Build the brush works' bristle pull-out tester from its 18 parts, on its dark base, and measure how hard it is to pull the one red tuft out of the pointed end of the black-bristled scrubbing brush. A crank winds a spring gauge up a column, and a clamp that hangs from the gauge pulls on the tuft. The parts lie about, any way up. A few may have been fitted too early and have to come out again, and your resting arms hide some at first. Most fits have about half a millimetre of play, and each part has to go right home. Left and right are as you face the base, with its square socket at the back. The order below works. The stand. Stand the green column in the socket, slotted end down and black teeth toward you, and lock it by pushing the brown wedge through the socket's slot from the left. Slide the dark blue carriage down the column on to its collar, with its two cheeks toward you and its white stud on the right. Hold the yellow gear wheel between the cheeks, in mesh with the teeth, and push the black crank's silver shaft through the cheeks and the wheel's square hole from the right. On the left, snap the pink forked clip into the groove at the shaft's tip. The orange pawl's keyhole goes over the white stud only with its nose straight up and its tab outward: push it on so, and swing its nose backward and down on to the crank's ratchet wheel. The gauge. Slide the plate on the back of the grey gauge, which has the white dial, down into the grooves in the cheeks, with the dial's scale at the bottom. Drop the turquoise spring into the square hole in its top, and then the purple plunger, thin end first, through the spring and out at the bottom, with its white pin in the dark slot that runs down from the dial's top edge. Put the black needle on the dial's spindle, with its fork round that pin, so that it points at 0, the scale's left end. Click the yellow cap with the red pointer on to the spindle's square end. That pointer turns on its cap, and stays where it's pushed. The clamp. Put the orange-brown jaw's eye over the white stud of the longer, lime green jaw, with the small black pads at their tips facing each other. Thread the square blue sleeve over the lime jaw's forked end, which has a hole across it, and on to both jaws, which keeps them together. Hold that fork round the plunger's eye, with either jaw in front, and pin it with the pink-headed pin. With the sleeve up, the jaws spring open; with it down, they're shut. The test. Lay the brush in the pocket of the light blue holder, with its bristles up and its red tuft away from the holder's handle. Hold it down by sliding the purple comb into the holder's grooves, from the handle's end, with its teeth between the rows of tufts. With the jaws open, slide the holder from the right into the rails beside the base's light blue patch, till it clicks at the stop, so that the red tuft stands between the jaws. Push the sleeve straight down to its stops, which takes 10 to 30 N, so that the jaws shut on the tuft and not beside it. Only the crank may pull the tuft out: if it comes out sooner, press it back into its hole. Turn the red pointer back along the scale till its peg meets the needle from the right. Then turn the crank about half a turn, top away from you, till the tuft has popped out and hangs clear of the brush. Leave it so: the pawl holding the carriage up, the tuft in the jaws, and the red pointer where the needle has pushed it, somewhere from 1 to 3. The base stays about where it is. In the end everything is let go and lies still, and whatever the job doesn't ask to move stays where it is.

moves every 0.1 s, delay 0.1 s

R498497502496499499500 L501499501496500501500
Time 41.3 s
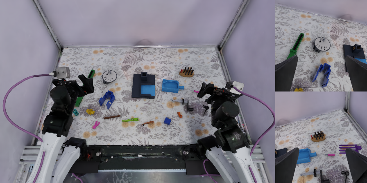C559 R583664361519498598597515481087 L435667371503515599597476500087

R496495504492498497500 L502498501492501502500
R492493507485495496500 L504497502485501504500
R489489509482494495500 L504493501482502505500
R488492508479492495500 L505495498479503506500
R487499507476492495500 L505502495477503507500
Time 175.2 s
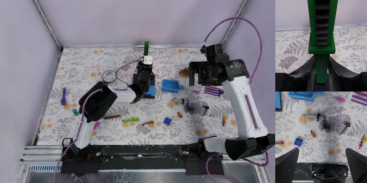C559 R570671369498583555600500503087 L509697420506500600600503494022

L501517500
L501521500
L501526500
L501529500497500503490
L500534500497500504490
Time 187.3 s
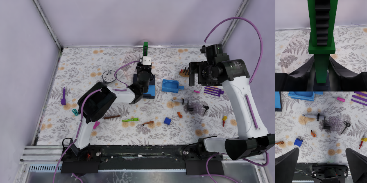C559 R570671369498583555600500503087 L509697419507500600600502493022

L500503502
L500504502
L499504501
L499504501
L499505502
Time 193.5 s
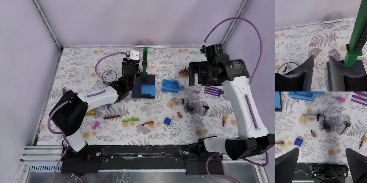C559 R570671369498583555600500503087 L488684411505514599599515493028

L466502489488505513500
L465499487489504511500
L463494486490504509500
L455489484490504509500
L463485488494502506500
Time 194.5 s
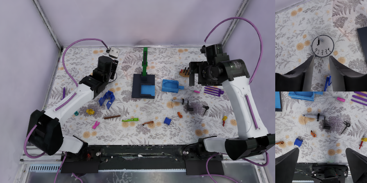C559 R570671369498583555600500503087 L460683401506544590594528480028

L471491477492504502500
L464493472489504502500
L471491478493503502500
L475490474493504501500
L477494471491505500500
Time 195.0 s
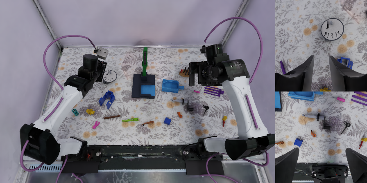C559 R570671369498583555600500503087 L448681394506555583593526476028

L470496465489504499500
L476494473493503499500
L481494469492504498500
L483496465491505496500
L479497459488505495500
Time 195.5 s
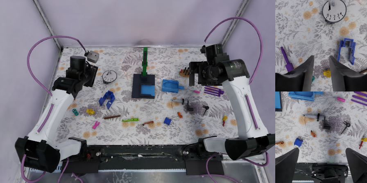C559 R570671369498583555600500503087 L439682383509565575594520472028

L484495468492504496500
L490494465492505494500
L494496461491505492500
L491496457490504490500
L494508466490510494500
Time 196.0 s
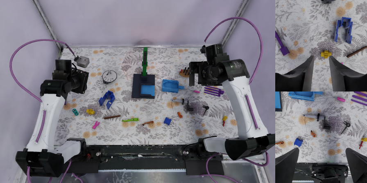C559 R570671369498583555600500503087 L432682370514574565595508470028

L500522477490518498500
L504536486490526500500
L505546490489529501500
L504550489490530500500
L506547489493531498500
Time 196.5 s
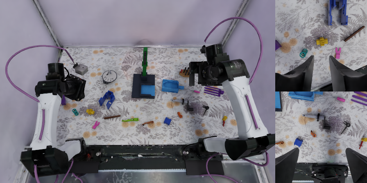C559 R570671369498583555600500503087 L431690363527582551588500453028

L507544488496532495500
L509543487498532493500
L512542485500531491500
L514540484502531489500
L517537484505530486500
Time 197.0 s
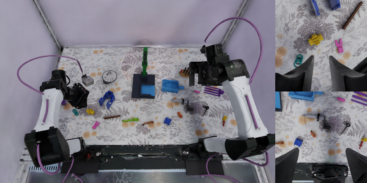C559 R570671369498583555600500503087 L433707359545584531569491428028

L518534485507529483500
L521531485510526481500
L523528486513524480500
L519517491512518484500
L520513492514515484500
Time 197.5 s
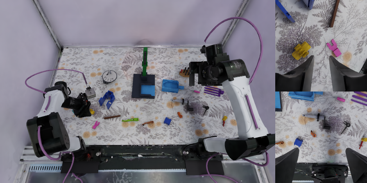C559 R570671369498583555600500503087 L438721353565574517543483411028

L519510494514513484500
L520512491513511484500
L516508493509508487500
L515505495510506488500
L514503496510505489500
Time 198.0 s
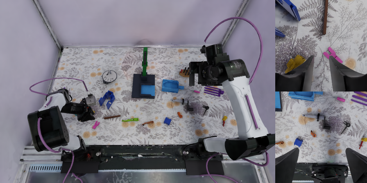C559 R570671369498583555600500503087 L442725351575564516528490405028

L515504494508504489500
L515504493507504489500
L512502495506502491500
L512502495505502492500
L513502495505502492500
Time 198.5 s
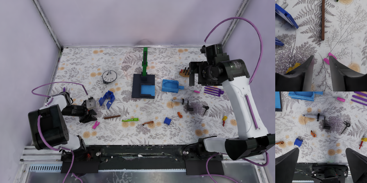C559 R570671369498583555600500503087 L445727351580558517523497403028

L513502495505502492500
L512501495504502493500
L510500495503501494500
L509499495501501494500
L509499494501501494500
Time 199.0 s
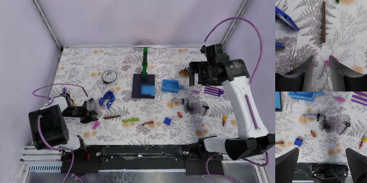C559 R570671369498583555600500503087 L446728351581556518522501402028

L509498494500501494500
L508499494500501495500
L506499496500500496500
L504499497
L502499498
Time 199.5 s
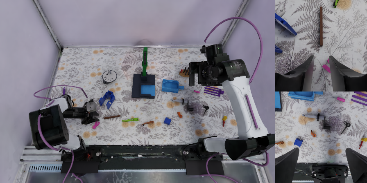C559 R570671369498583555600500503087 L448728350584552519521501402028

hold
hold
hold
L506507502500501501492
L512512503500501501492
L515516504500500501494
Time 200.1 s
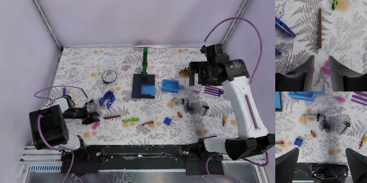C559 R570671369498583555600500503087 L450728349584551517520501402024

L512514508
L508509513502497501500
L507505514503497500500
L506503513503497500500
L506503510502497500500
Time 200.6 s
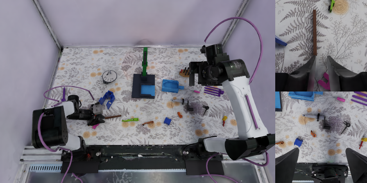C559 R570671369498583555600500503087 L455733349584552515518499402021

L506503510502497500500
L506502510502497500500
L504501510503497500500
L503500510503497500500
L500499509503497501500
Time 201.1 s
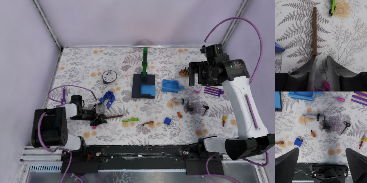C559 R570671369498583555600500503087 L458735349585551515518498402021

L499499508502498501500
L498499507502498502500
L498499507502498502500
L498499507502498502500
L498500506502499502500
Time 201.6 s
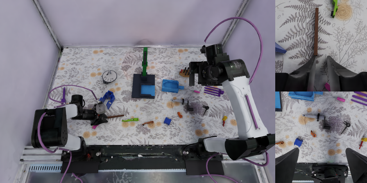C559 R570671369498583555600500503087 L459735350585550516520499402021

L497501504
L497501502
L498501501
L498501501
hold
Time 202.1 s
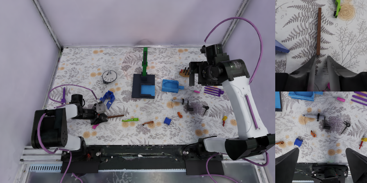C559 R570671369498583555600500503087 L458735351584551517520500402021

hold
hold
hold
L500499503501502499500
L501499505501504499500
L501499505501504499500
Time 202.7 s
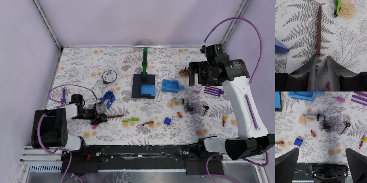C559 R570671369498583555600500503087 L458735352584552517520501402021

L502500502500503498500
L502500498
L502500498
L502500497498501498500
L502500497498501498500
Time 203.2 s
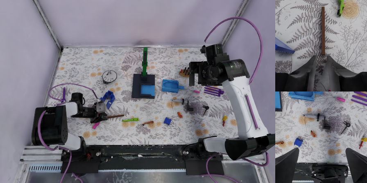C559 R570671369498583555600500503087 L458735353584552516517503402021

L502499498498501498500
L502499499
L502499499
L501499499
hold
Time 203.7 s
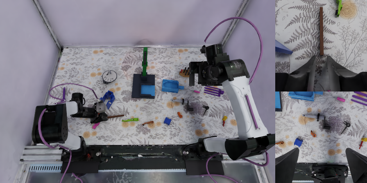C559 R570671369498583555600500503087 L458735353585551515516501401021

L501499500500500499479
L501499501500499499480
L500499501500499500488
hold
hold
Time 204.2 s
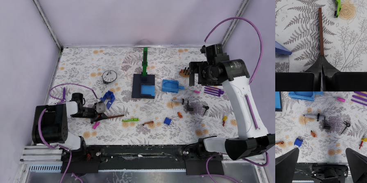C559 R570671369498583555600500503087 L458735352585551514516501401000

hold
hold
hold
hold
hold
L500500500500500500526
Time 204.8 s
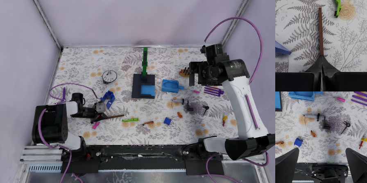C559 R570671369498583555600500503087 L458735352585551514517500401000

L500500500500500500526
L492495499500500500523
L486492498
L483490499501500500500
L478486497
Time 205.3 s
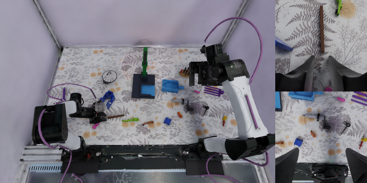C559 R570671369498583555600500503087 L456734353585551516519500402026

L475484492
L481487491
L491494489498503499500
L500500486496504499500
L501502489496503499500
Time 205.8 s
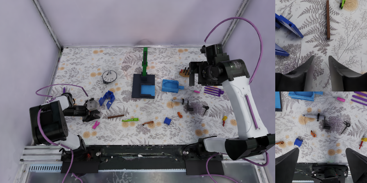C559 R570671369498583555600500503087 L449728353584550519519504402026

L500502492497502499500
L499503494497501500500
L499502496
L498501498
L498501499
